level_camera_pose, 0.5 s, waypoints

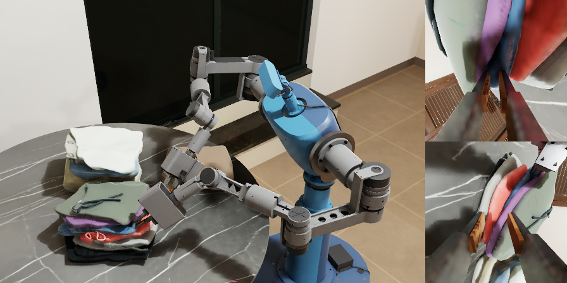R -163 1139 1355, -55 69 -47, -62 -71 -34, 27. L -245 1146 1207, -80 59 -9, 59 78 -18, 9. Base. Head -18 59. Camera 1275, 0 56 83, 100 0 0
R459785589445569453438429466027 L439787552420559491559578482009 B500500500 E500500

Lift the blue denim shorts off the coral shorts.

R457786588444569454439428467027 L438783552420559491560578482000
